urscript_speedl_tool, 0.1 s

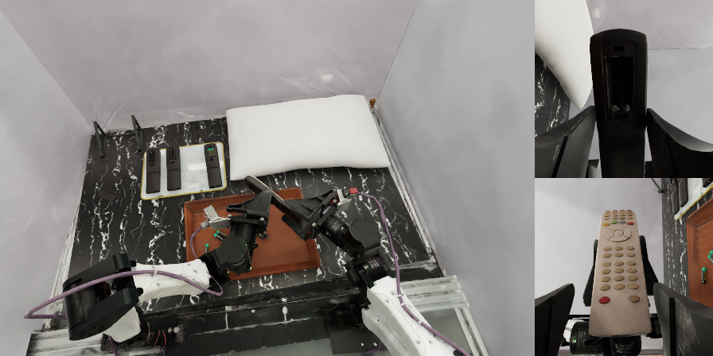R 49 686 321, -73 2 68, 1 100 -2, 82. L -13 690 360, 14 -4 99, 1 -100 -4, 49. Camera 917, -1 85 52, 100 1 0

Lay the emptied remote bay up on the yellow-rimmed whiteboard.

speedl(in_tool([0.001, -0.011, -0.108, 0.07, 0.05, -0.05]), a=5) # right
rq_move(20) # right
speedl(in_tool([0.003, 0.020, -0.003, -0.06, -0.01, -0.09]), a=5) # left
rq_move(238) # left
